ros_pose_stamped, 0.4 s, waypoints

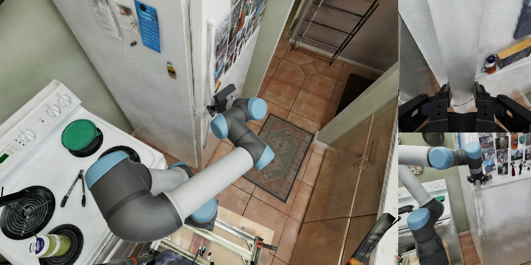R 427 43 279, 42 57 -71, 81 -59 0, 30. Camera -115 -13 1074, 44 10 -89, 22 -98 0
pose: {position: {x: 0.4272, y: 0.0434, z: 0.2794}, orientation: {x: -0.823, y: -0.421, z: -0.341, w: 0.172}}
gripper: {position: 0.0304}

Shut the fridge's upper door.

pose: {position: {x: 0.4278, y: 0.0474, z: 0.2784}, orientation: {x: -0.824, y: -0.418, z: -0.341, w: 0.175}}
gripper: {position: 0.0200}
